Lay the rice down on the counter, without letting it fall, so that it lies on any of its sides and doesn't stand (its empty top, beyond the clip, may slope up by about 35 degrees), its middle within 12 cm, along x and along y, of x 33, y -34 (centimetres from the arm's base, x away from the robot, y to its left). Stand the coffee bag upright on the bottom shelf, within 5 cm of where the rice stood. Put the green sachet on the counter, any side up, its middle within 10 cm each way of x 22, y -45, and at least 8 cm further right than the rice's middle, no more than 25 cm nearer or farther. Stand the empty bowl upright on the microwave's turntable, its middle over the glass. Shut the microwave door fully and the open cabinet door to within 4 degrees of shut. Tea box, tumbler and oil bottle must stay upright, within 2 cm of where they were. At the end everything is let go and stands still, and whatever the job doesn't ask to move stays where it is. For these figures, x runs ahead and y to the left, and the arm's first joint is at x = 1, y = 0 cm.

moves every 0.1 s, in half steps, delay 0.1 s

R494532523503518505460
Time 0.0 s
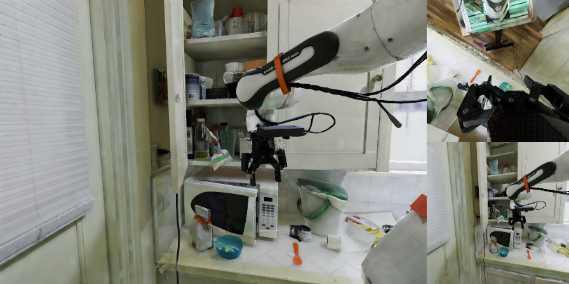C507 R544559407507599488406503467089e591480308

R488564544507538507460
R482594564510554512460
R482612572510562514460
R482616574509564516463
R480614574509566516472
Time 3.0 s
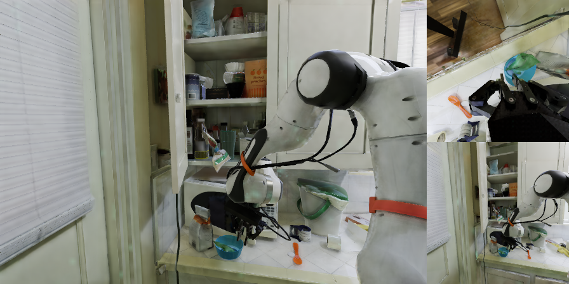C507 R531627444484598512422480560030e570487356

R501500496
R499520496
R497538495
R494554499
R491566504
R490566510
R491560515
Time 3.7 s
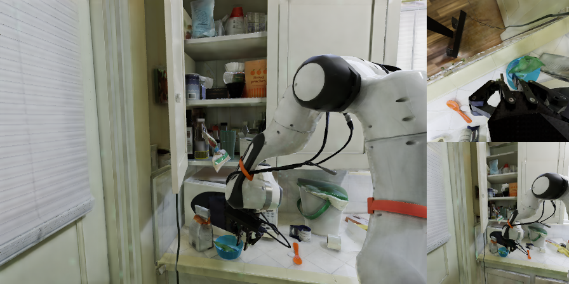C507 R531633443484598513422480560030e569489358

R491542517
R490526519
R490514521
R490508519
R493506515
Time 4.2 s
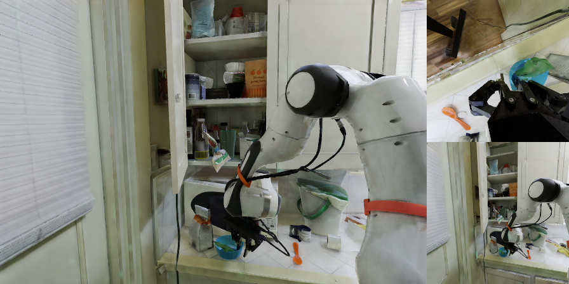C507 R530638443485598513422480560030e567492363

R496508509
R498506502
hold
hold
R501498496
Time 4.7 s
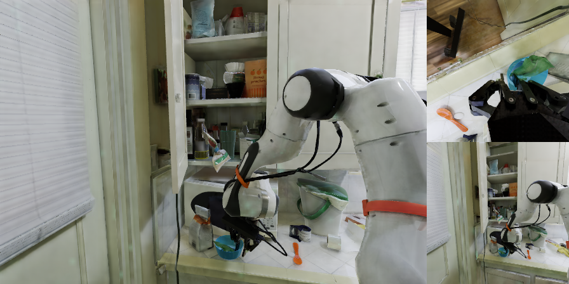C507 R529640445484598513422480560030e566493365

R500496498
R500496498
R500496498
R501496496
R501496496
R501496496
R501496496
R501496496498500500470
R501496496498500500470
R500496498498500500473
R502496498500500500482
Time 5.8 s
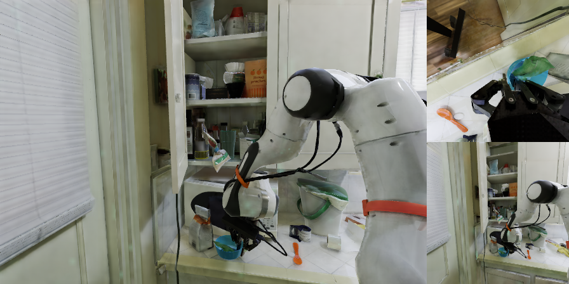C507 R529640445484598512422480560013e566493365

R502498500500500500491
R502502498
R502504498
R502502498
R502502498
R502502498
R502502498
R502502498
R505478485
R508454469500498500496
R547450454500488500496
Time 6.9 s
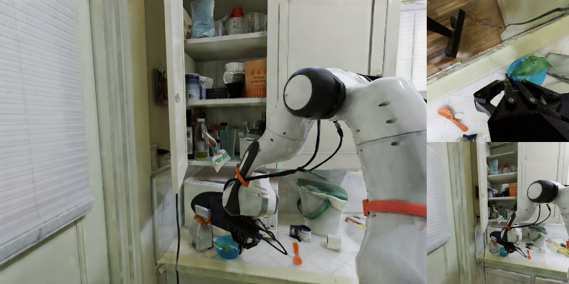C507 R529639444484598512422480560004e567492363

R582448442500478500496
R617458440500468500496
R633466439502464500496
R634476456502462500496
R629482471502460500496
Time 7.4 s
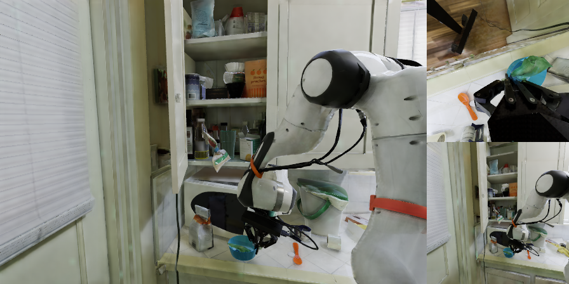C507 R546634436483598508414481548004e574486355

R618488500502460500496
R612494523504460503496
R604502542504462503496
R599506557502462502496
R574520559502470502496
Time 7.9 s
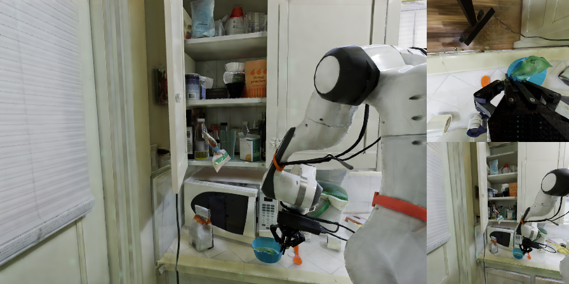C507 R570632435481598504405481526004e580485353

R555538553500478500496
R531548540500486498496
R513550529500490498496
R503536525500494498496
R501522527
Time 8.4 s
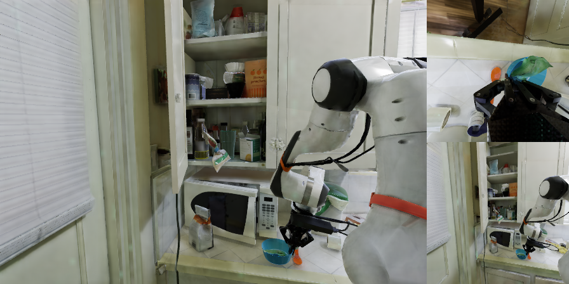C507 R578637439480598501403480515004e583488360

R501512529
R501506527
R501504525
R501504525
R500506520
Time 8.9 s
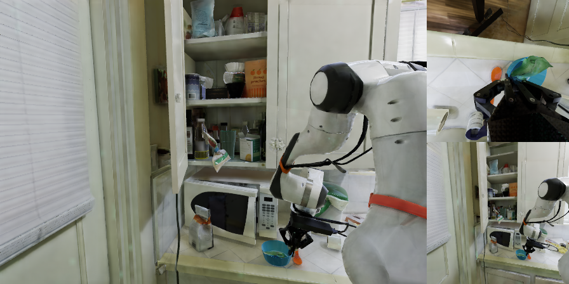C507 R578639440480598501403480515004e583489362

R499506514
R499506508
R500504502
R500504500
R500504498
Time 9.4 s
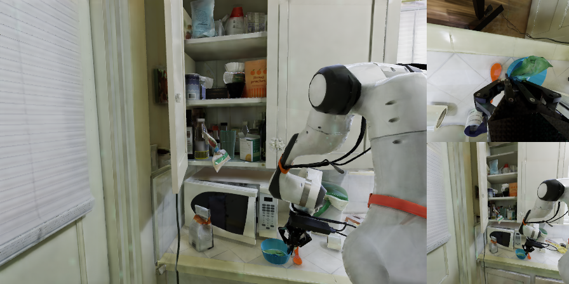C507 R578639443481598503403480514004e583490363

R500504498
R500504498
R500504498
R500504498
R500504498
R500504498
R500504498
R500504498500500500528
R500504498500500500528
R501502496500500500527
R500496498500500502518
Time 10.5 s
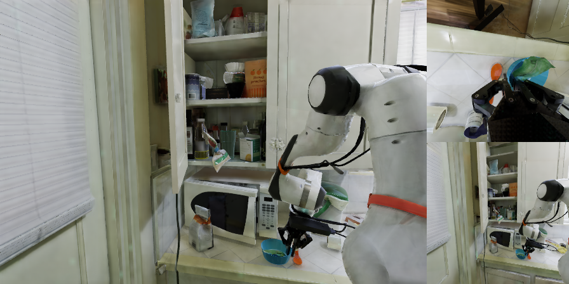C507 R578640442481598502403481514018e583490364

R500488502502500502509
R499484504
R500484502
R498486500
R498488498
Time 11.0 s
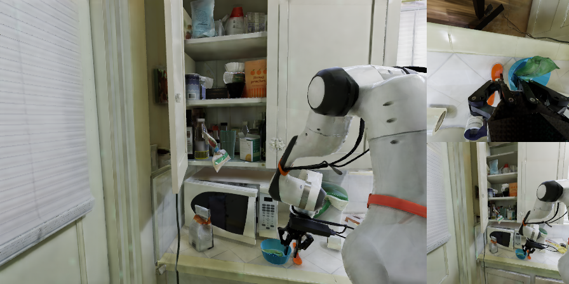C507 R579641443481598503403481514032e583490365

R499490496
R499494494
R498498489
R504476489
R510450490
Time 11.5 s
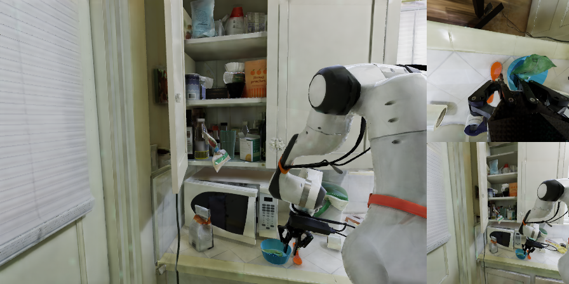C507 R578639443480598503403480514032e583489363

R506428491497506495500
R501414492498514491500
R475434493495530481500
R447460492495544473500
R422486494494552466500
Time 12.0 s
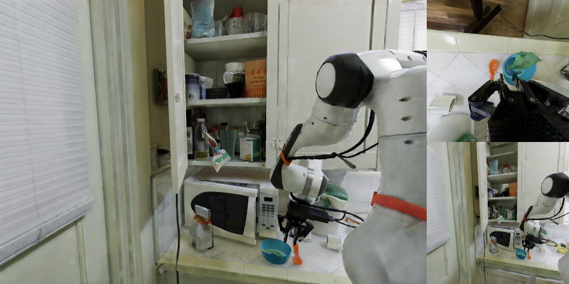C507 R578628444483599504404483521032e583486355

R411504498494558464500
R438508503499544473500
R470510509501528482500
R499508514502514490500
R513508517503508493500
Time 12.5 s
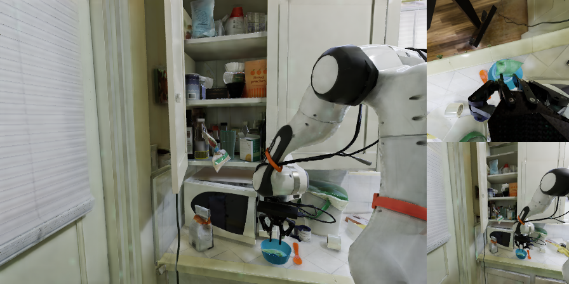C507 R564626441499600502410498544032e578484353

R513508517503506494500
R505508515503504494500
R499508514
R495508513
R496508511
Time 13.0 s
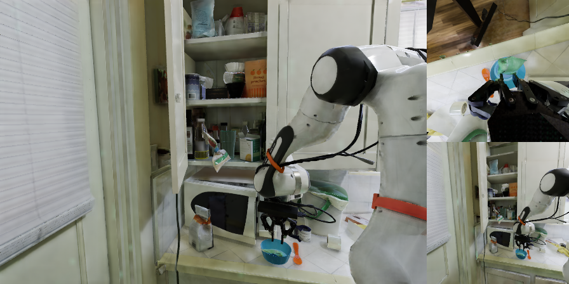C507 R566626442501600502412500547032e578485353

R499506508
R501504504
hold
hold
hold
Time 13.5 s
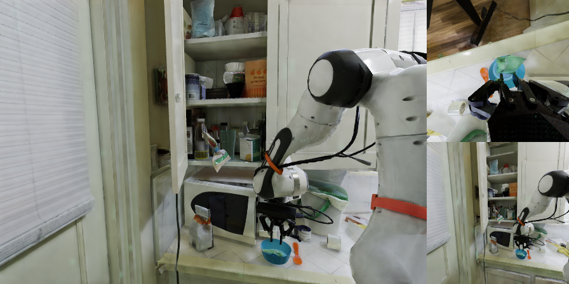C507 R565627444502600503412500547032e577485355

hold
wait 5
R494508501500500500540
R489520502500498500540
R489534504500498500540
R491546502500498500532
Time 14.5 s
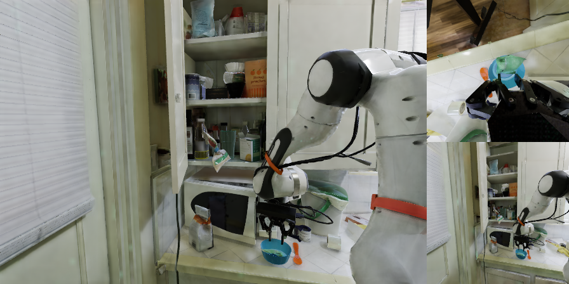C507 R565628444502600503412500547048e577486355

R493556503498500500523
R495558503498500500515
R495558503500500500506
R495556507
R493554507
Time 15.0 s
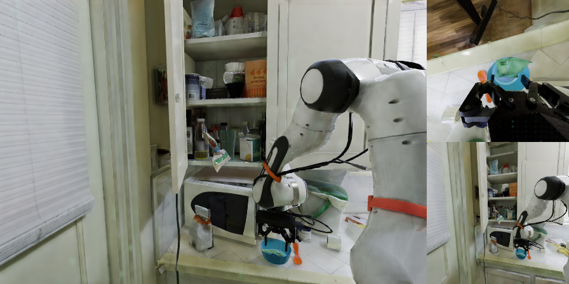C507 R565636444502600503412501547076e576489361

R493552507
R493538507
R493526507
R493516503
R491510502
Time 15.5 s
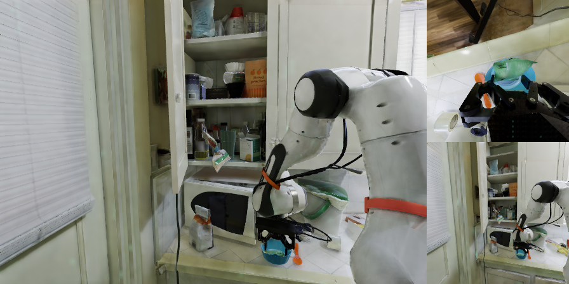C507 R565642444503600504412501547076e575491365

R491508502
R491508502
R493508503
R496506501
R498504502
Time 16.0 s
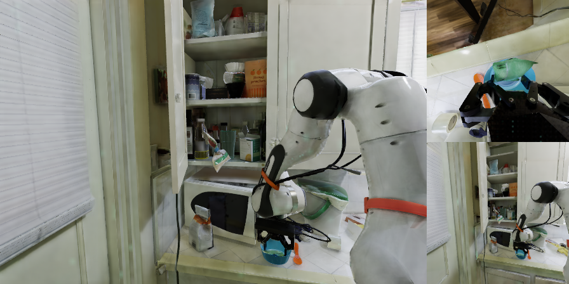C507 R565643444503600503411501546076e574492366

hold
hold
hold
hold
hold
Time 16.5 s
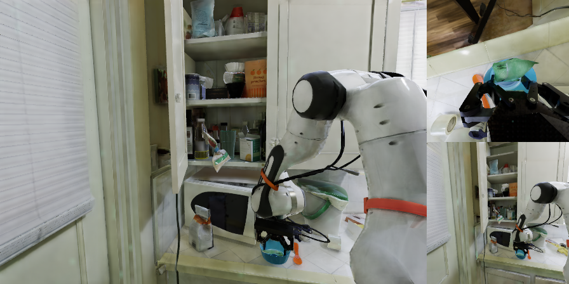C507 R564643445502600503412500547076e574492367

R500500500500500502460
R500500500500500500460
R502500498498498500460
R503502496498498500460
R503502496498498500460
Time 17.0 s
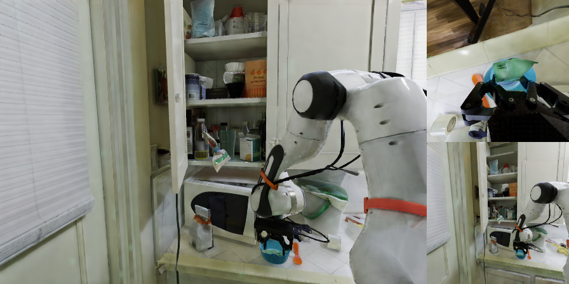C507 R564643445502600504412500547069e574492367

R503502496498498500460
R503502496
R503502496
R503502496
R503502496
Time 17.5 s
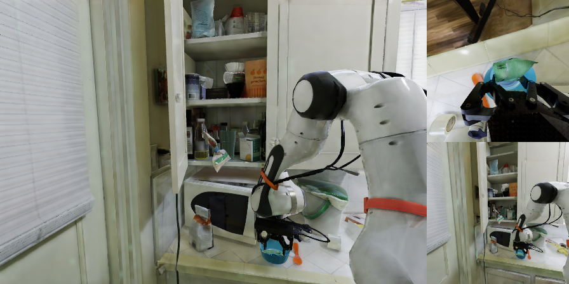C507 R564643445502600503411500547069e575492366

R503478496
R503454496
R503408496
R503362496
R549358491504502499490
R595372481509502498490
R644418468511502494490
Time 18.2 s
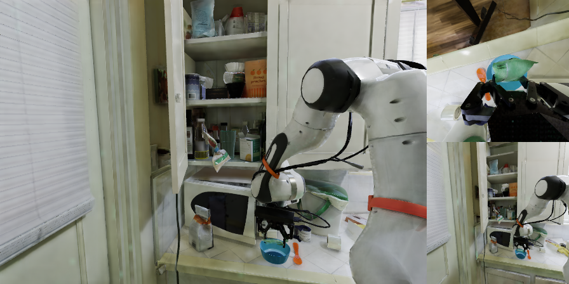C507 R566630446501600502412500547069e577488359

R672462453512500492490
R677490448512500492490
R670500452514500492490
R665502458516500493490
R662500463516500493490
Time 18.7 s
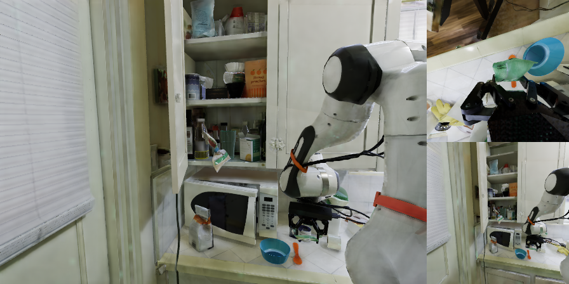C507 R598626440505600506413501549069e585483350

R661498465516500493490
R661498467516500493490
R662500471517500495490
R662504473515500495490
R663510476516500493490
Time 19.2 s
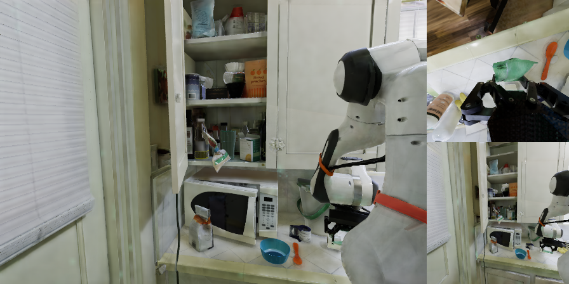C507 R630627433508599513413500550069e591484350

R664514480514500490490
R640532492512500492490
R614548501510500492490
R569568513507500493490
R537580519505500493490
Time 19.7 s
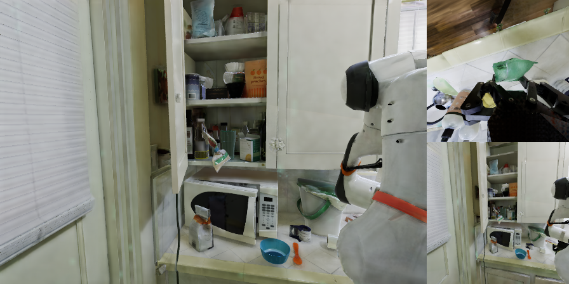C507 R656632426510598519414499551069e599487356

R516570521503500494490
R510556522503500494490
R512528521503500494490
R515506519505500495490
R515492517505500495490
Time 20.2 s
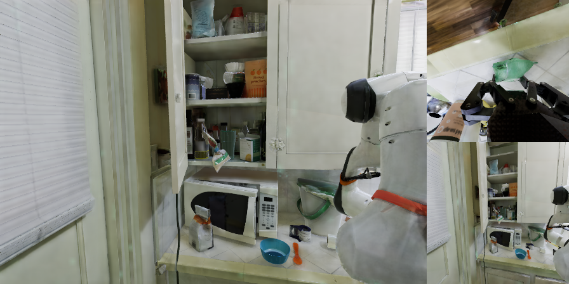C507 R658645427510598519414499550069e605494365

R512494510505500495490
R510494510503500494490
R510492510503502494490
R508494510
R505494507
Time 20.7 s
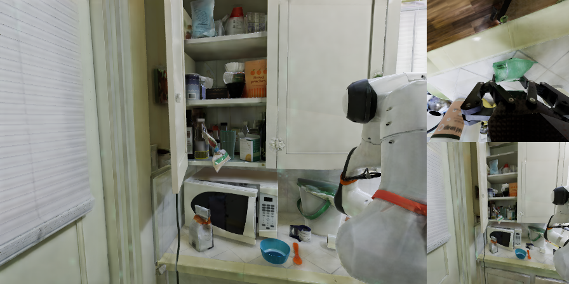C507 R659645428511597520413500550069e606494365

R501496506
R499496504
R498498502
hold
hold
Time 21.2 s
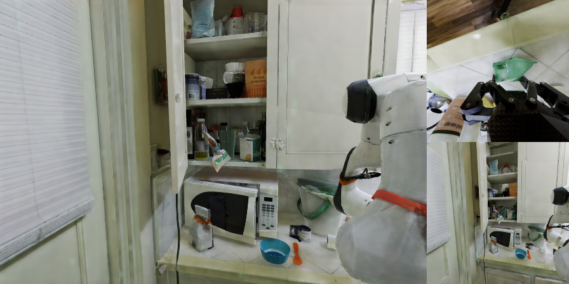C507 R659644429512597521413500550069e606494366

hold
hold
hold
hold
hold
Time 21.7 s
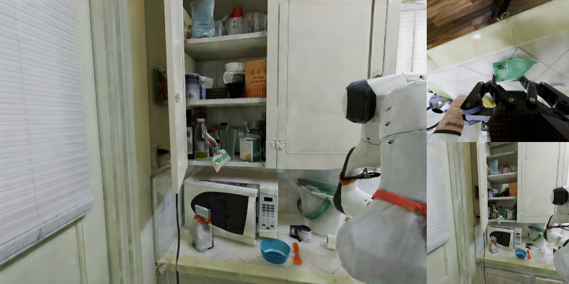C507 R660644429513597521414500551069e606494366

hold
R498492500500498500515
R498484500500498500515
R494434499500498500515
R488384500500496500509
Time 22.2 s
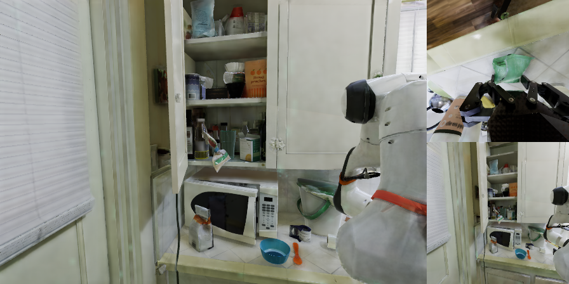C507 R660644429513597520414501551079e604494364

R450348507504488501500
R409332505506480503500
R366338499507472503500
R344352495506466503500
R335364492506462501500
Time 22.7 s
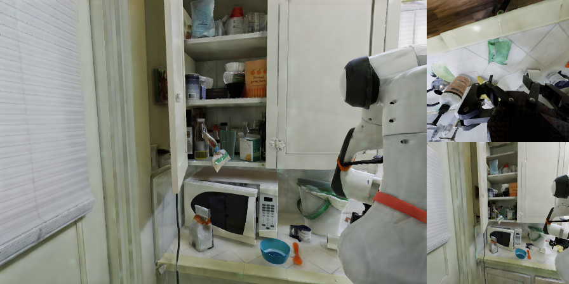C507 R652620436514596525409502542084e595484349

R339370490506462499500
R343372493507460497500
R347372494507460495500
R350372496507460493500
R354374499508460491500
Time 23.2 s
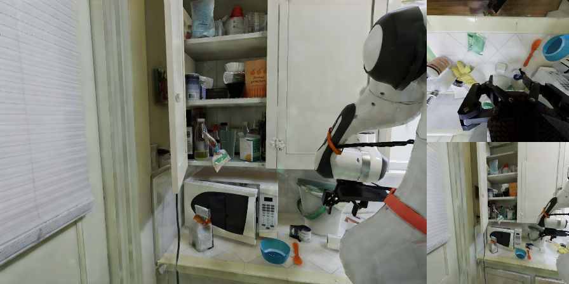C507 R623596441508594533402501520084e588478324

R357378502508462489500
R360382506510462488500
R361386513511462486500
R364386519513460486500
R367388528513460484500
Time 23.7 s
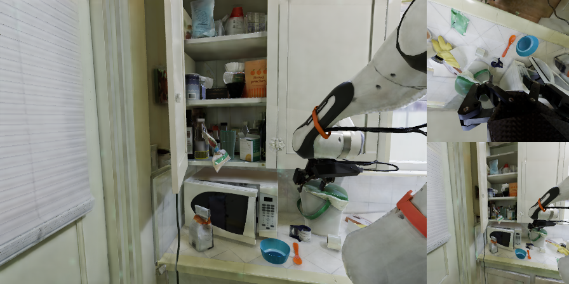C507 R594574445502590543400505495084e585479307

R368388532515460483500
R369392539516460481500
R368394542518460481500
R369398549518460479500
R368400555521458477500
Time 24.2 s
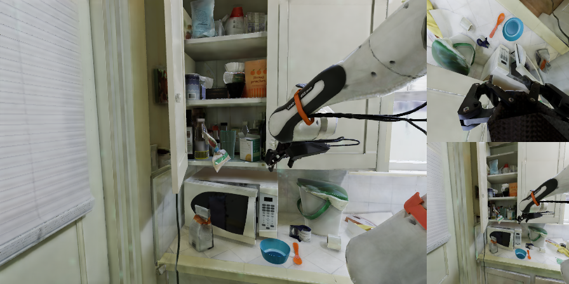C507 R566554453496584554404513473084e585480303

R366404563522458478500
R362408572525458476500
R361410580527458477500
R358412583529456477500
R358412587529456477500
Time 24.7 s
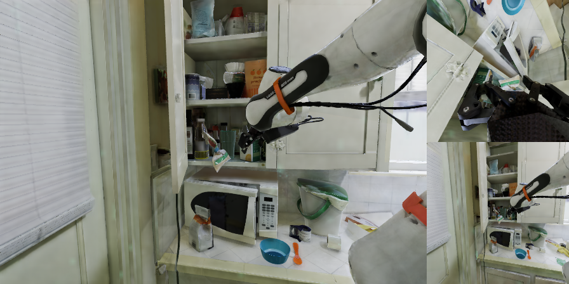C507 R539535461489575565415528455084e583479309

R355412589528458479500
R362430598526460478500
R368446608524464480500
R398496619517474483500
R425538628510482488500
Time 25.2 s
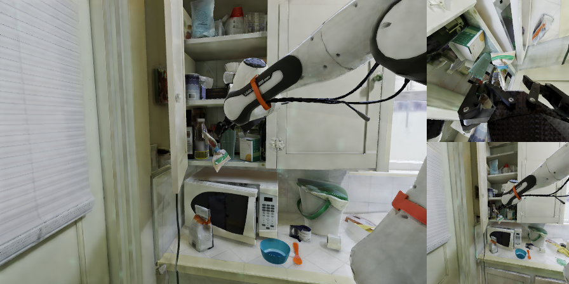C507 R513521474479565573430543442084e579478323

R459544602506490491500
R480530574505494495500
R494506544505498495500
R502490523505500495500
R506484513505500495500
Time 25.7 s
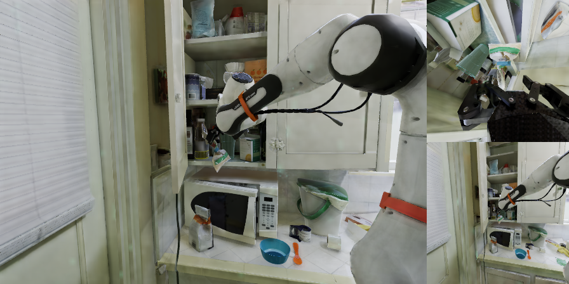C507 R505528487477564573435546439084e575480338

R506488509
R507496507
R505502505
R504504503
R502504502
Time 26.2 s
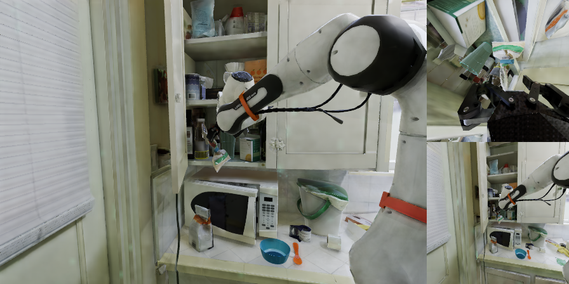C507 R506526488478562575436549441084e575480339

hold
hold
hold
hold
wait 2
R498508512495496507482
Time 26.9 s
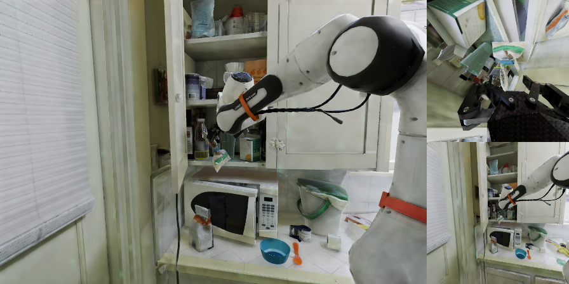C507 R506526488478563575436549441084e575481339

R497514526492494513482
R490528541492492511484
R486536552497494507494
R481544559
R476546563
